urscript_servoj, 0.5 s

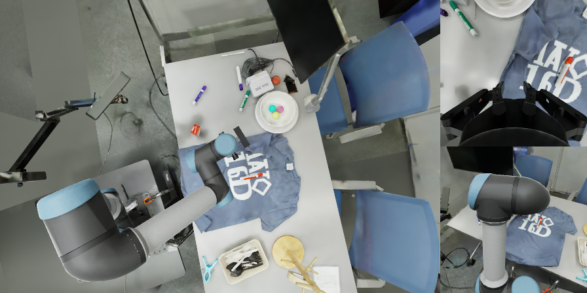R joints -173 -67 110 -138 -90 -3, 555 207 111, 9 1 -100, 19 -98 1, 46. Camera 492 162 1084, 2 6 -100, 94 -35 0
servoj([-3.0113, -1.1656, 1.9125, -2.4098, -1.5741, -0.0576])
rq_move(117)

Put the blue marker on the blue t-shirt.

servoj([-2.7340, -1.0681, 1.6805, -2.2107, -1.5771, -0.0741])
rq_move(116)
